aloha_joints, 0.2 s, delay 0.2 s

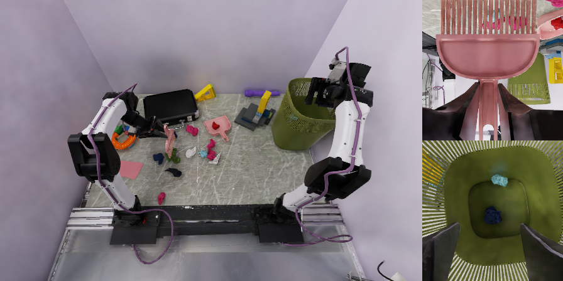R joints -23 93 103 -50 -10 -9, 402 -449 314, 77 -12 -62, -16 -99 0, 73. L joints 2 105 90 -81 35 -78, 318 190 185, -6 -58 -81, 99 -14 3, 22. Camera -122 7 858, 52 -3 -86, -2 -100 2
[0.035, 1.832, 1.575, -1.415, 0.611, -1.353, 0.25, -0.403, 1.622, 1.805, -0.881, -0.181, -0.161, 0.82]

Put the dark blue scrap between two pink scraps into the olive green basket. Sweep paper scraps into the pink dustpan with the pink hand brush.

[0.046, 1.812, 1.562, -1.448, 0.616, -1.330, 0.00, -0.403, 1.622, 1.805, -0.881, -0.181, -0.161, 0.83]
